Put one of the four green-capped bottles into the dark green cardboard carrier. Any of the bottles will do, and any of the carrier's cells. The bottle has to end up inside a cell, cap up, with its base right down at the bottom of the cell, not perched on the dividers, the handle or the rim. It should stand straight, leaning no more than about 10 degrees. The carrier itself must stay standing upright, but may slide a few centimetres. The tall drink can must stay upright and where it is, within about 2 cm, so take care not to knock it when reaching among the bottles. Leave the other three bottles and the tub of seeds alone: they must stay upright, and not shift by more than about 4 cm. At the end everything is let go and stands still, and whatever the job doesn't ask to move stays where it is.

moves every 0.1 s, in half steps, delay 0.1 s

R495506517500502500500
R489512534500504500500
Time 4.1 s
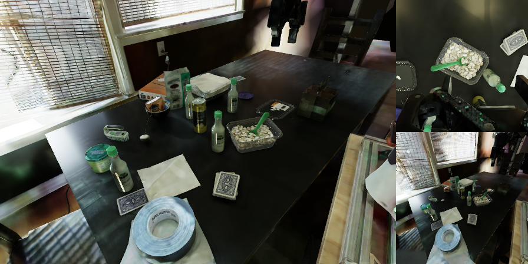C536 R558542397498599487427489432088e630443313

R481520563504516499495
R473526585507528498495
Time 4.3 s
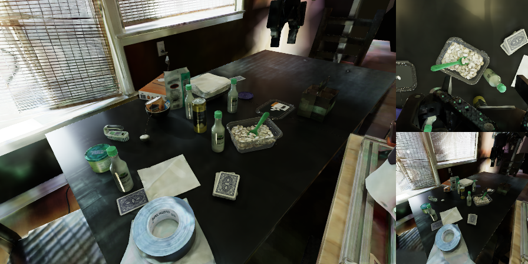C536 R557543399498599488426490433088e628442315

R477524578507528498495
R477524578508536497500
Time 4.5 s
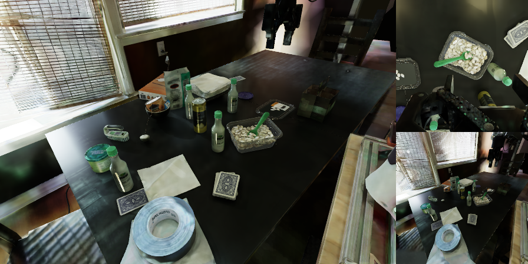C536 R555545404497599490422491438083e625442318

R477522578510542496500
R477520581513550496495
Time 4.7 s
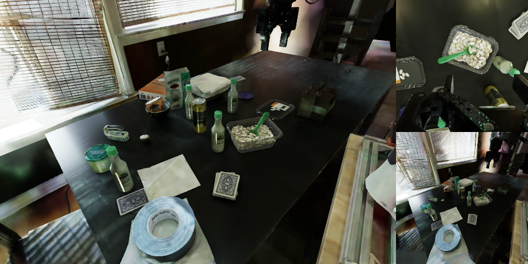C536 R554547409497600492416493446083e621441321

R477520581514554494495
R479522582514554494493
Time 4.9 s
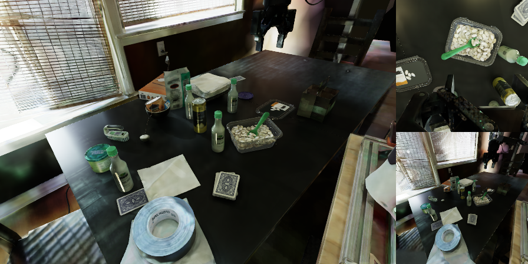C536 R552548412497600494411494454080e619441323

R480522584515554493500
R480522584515554493500
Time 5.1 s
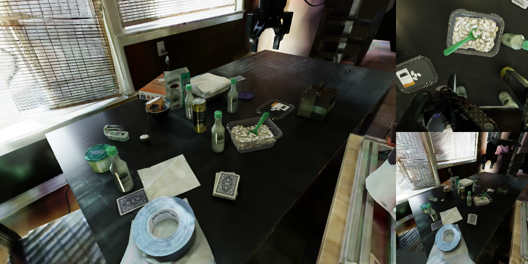C536 R550550419497600498405496470075e615441327

R482522585517554491500
R480524584517554491495
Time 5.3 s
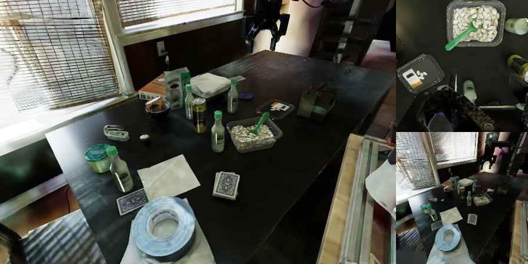C536 R549552424498600502402499483075e612441330

R480524584518554493495
R480524584517554494494
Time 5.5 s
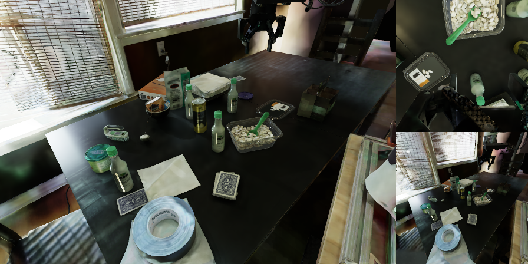C536 R548553427500600505400500493071e610441332

R480526584517554494500
R482526585515554493500
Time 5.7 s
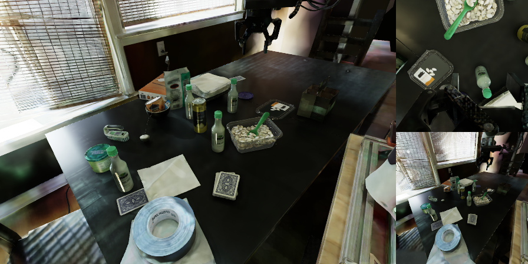C536 R546555433502600509400502510067e606442336

R479528585515554493500
R479530585517554494496
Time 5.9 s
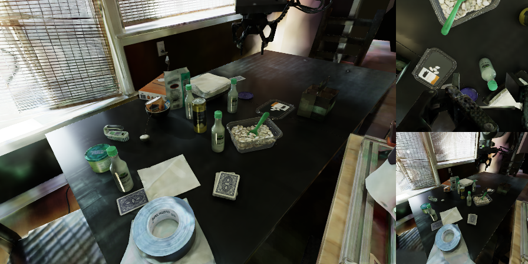C536 R545557438505599511403503523067e603443340

R477532584517554494495
R479534582517554494494
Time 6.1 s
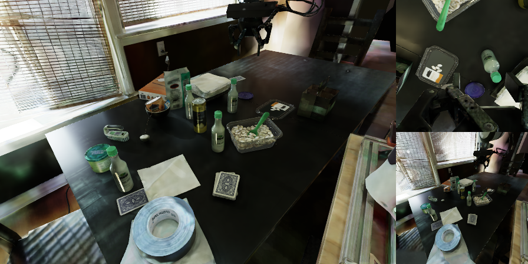C536 R544559443508599514407503537063e599445344

R477536581517554494500
R475542587517552494500
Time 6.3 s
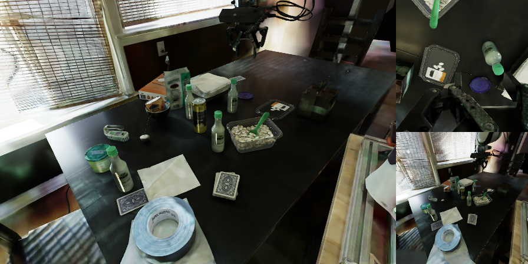C536 R542562448512598516413502549060e596447348

R473548588517550494500
R479540577513538496500
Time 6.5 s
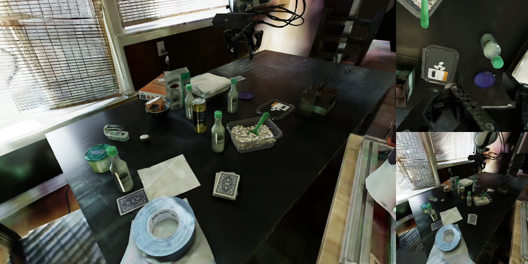C536 R541565453515597517420501560060e592450352

R481540568510526496500
R487536560507516496500
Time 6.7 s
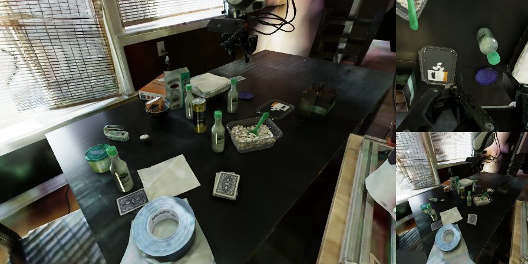C536 R540568456516597518424501565060e589452355

R490532554507510496500
R491528547506508497500
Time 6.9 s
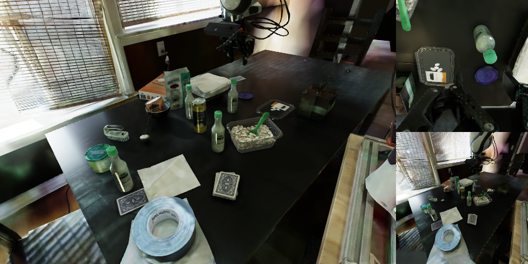C536 R539572460518597518427501568060e586455359

R491522541506506497500
R492514531506504497500
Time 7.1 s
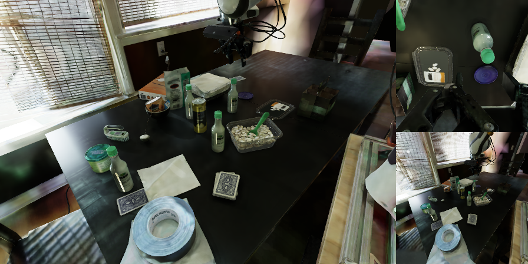C536 R538573462518597518428501569060e584456360

R493512527
R493510524
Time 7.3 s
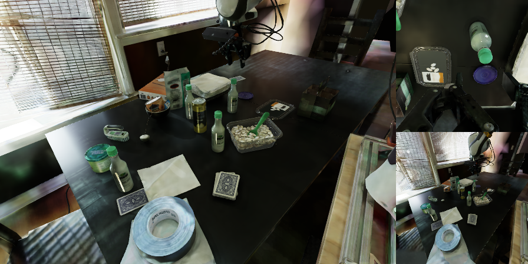C536 R538575464519597518429501570060e583458362

R496512524
R496514524
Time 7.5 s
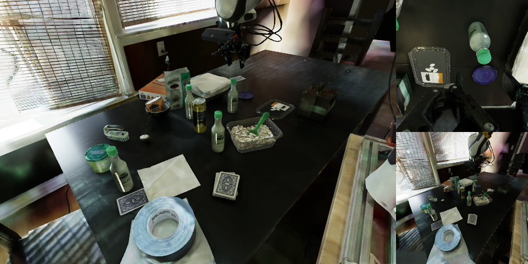C536 R537576464519596518429501570060e583458362

R496516524
R496512521
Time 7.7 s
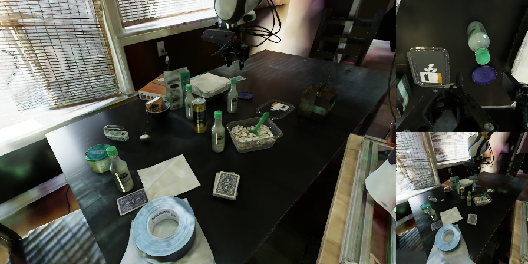C536 R537577465519596518429501570060e582459363

R497506517
R499500516
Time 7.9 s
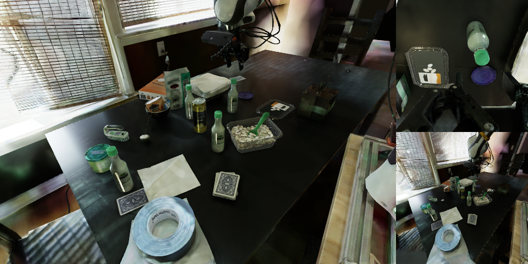C536 R537578466520596518429501570060e581460364

R499498513
R499496513
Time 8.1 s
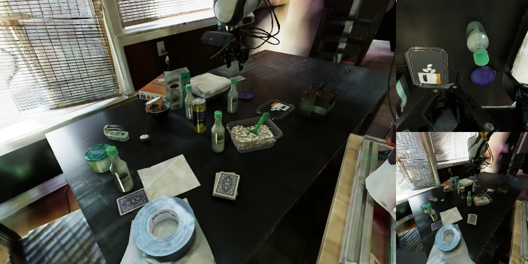C536 R537578466520596518429501570060e581460364

R500498511
R499498510
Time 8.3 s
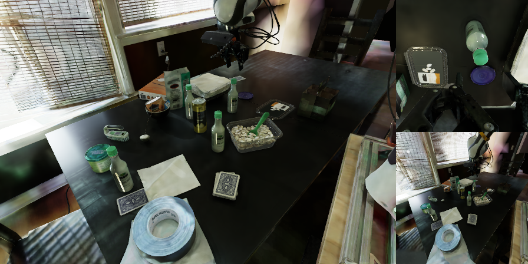C536 R537578467519596519429501570060e581460364

R500500506
R500500503
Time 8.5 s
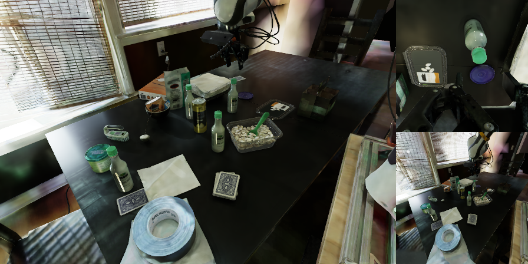C536 R537578467519596519429500570060e581460364

hold
hold
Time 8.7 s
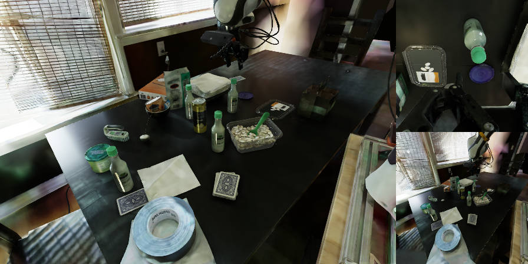C536 R537578467520596520429500570060e581460364

hold
hold
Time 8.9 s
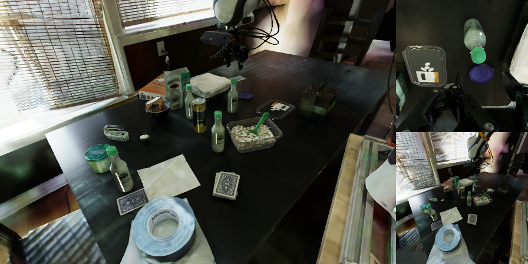C536 R537578468520596520429500570060e581461364

hold
R500514500
R499528501
R499550501
R500562500
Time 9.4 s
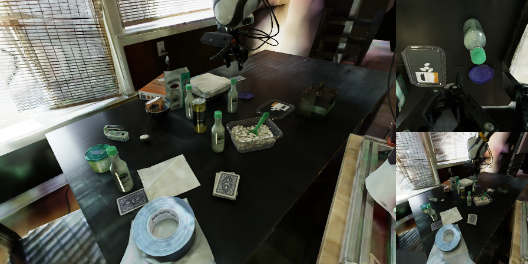C536 R537579468520596520429500570060e580461365

R500556500
R501550499
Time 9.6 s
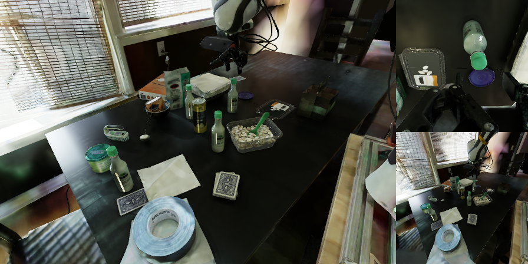C536 R536585468520596520429500570060e579463367

R500540500
R500532500
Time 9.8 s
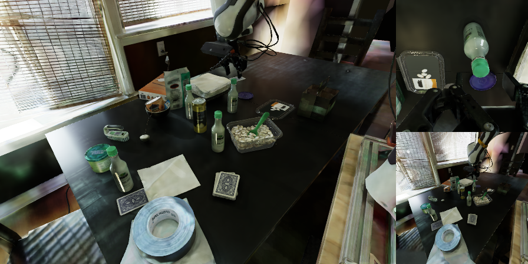C536 R536589468520596520429500570060e578465368

R500528500
R500522500
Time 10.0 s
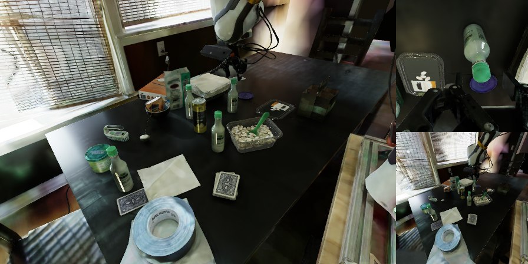C536 R536590468520596520429500570060e577466368

R500520500
R500520500
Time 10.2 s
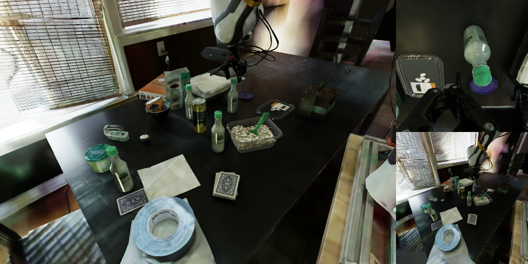C536 R536593468520596520429500570060e576466369

R500520500
R500518500
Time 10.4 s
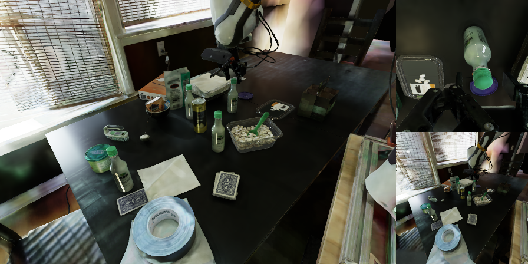C536 R536594468520596520429500570060e576467369

R500512500
R500506500
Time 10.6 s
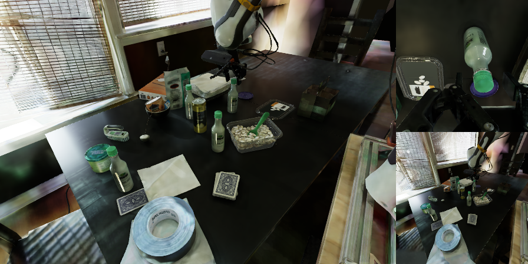C536 R536595468520596520429500570060e576468370

hold
hold
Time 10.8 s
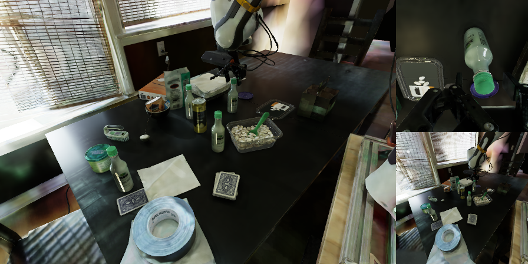C536 R536596468520596520429500570060e576468370

hold
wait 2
R500502500499500501460
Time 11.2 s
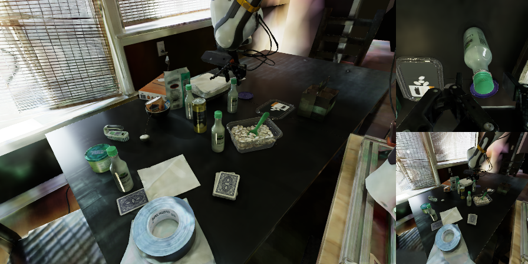C536 R536595468520596520429500570060e576468370

R500502500499500501460
R500502500499500501460
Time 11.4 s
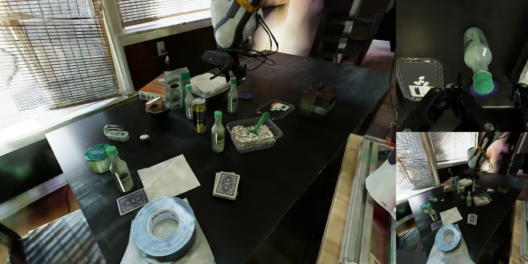C536 R536595468520596520429500570047e576468370

R500502500499500501460
R500502500499500501462
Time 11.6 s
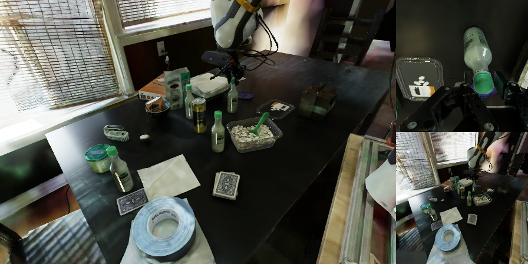C536 R536595468520596520429500570033e576468370

R500502500499500501471
R500502500499500501474
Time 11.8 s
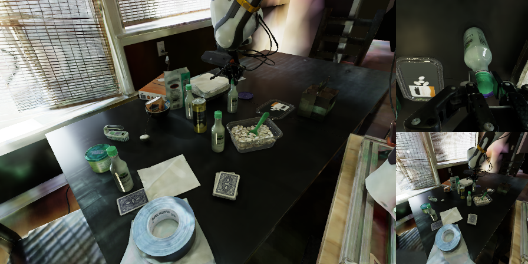C536 R536595468520596520429500570026e576468370

R500502500499500501474
R501484496499500501474
R504466490
R504424487
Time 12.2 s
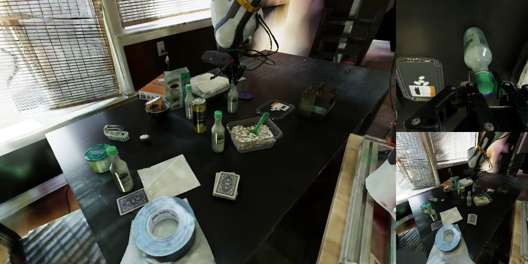C536 R537595468520596520429500571026e576468370

R504384484
R510344481497502500490
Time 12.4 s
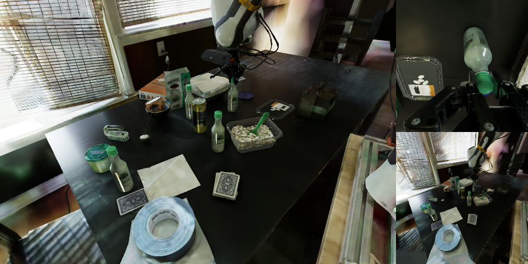C536 R536593469519596521429499571026e576467369

R514322477496504499490
R511360474
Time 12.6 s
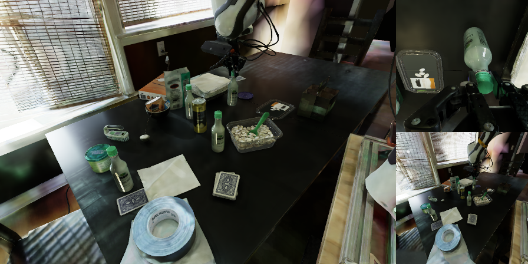C536 R537580470519596521430498572026e580462366

R518370470496514499490
R525378468494528497490
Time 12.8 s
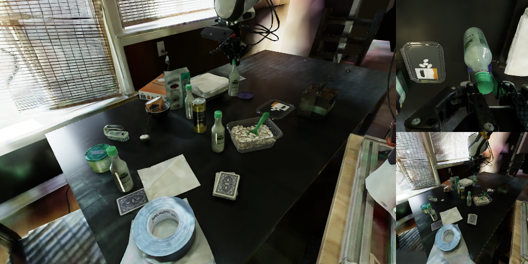C536 R538570469519596521431498573026e582458363

R533384468494540497490
R539384471496550499490
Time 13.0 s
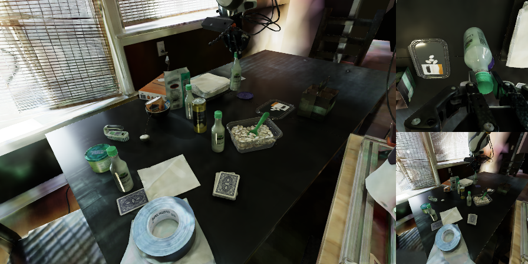C536 R539565469521596519436499577026e584457361

R548392471497554500490
R555402469496556501490
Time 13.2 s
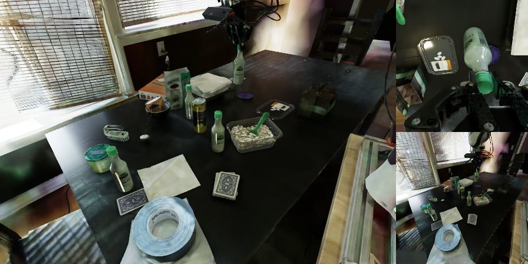C536 R542557468524596517445499584026e585455359

R566416466496556501490
R573424465496556501490
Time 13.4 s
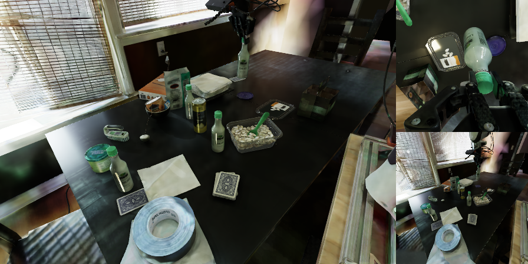C536 R547551468525596513457499590026e587454358

R580438463497556500490
R584446462496558501490
